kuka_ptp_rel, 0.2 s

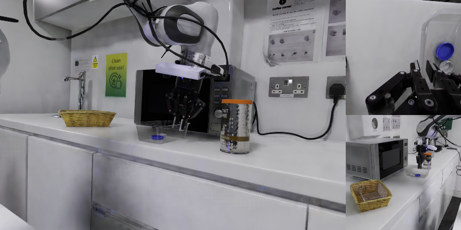R joints 0 -3 -16 -131 13 123 -25, 482 -98 51, -1 20 -98, -3 98 20, 20. Camera -75 -448 116, 83 56 -5, 56 -83 5

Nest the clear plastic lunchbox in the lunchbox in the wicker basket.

PTP_REL {A1 -0.08, A2 -0.04, A3 0.10, A4 -0.02, A5 0.00, A6 -0.03, A7 0.03}
